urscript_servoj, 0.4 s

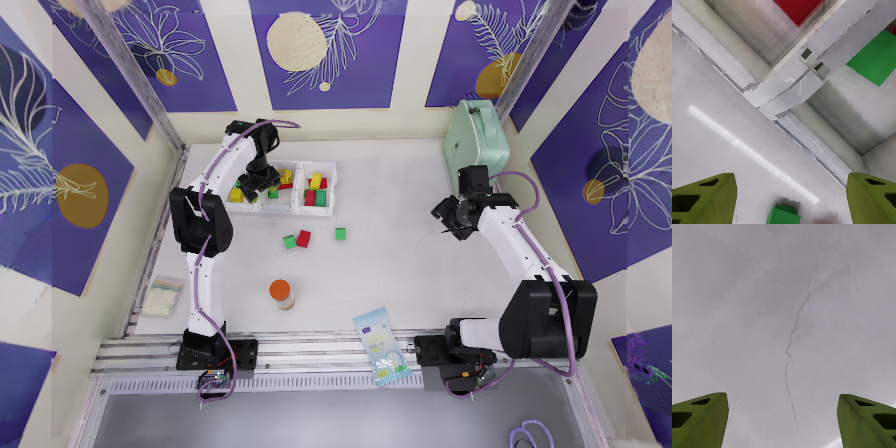R joints -1 78 57 -45 0 45, 317 -314 124, 41 -1 -91, -66 -69 -29, 50. L joints -14 130 124 -83 -6 -53, 436 214 110, 4 11 -99, 64 -76 -6, 50. Camera -112 -8 853, 51 0 -86, -2 -100 -1
servoj([-0.0214, 1.3542, 1.0002, -0.7824, -0.0047, 0.7898]) # right
rq_move(118) # right
servoj([-0.2485, 2.2650, 2.1577, -1.4448, -0.1102, -0.9298]) # left
rq_move(117) # left

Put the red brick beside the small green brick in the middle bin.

rq_move(117) # right
servoj([-0.3650, 2.2038, 2.0786, -1.4707, -0.0406, -0.6382]) # left
rq_move(119) # left
